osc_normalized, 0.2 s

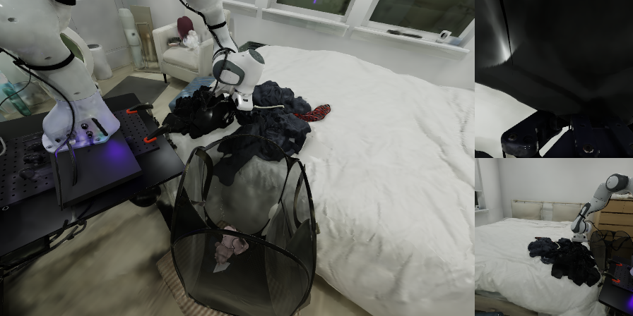R 484 -127 97, -14 28 -95, 91 41 -1, 8. Camera 49 -698 638, 47 49 -74, 79 -61 9

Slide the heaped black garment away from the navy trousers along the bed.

[-0.004, 0.006, -0.001, 0.007, 0.003, 0.006, 0.82]
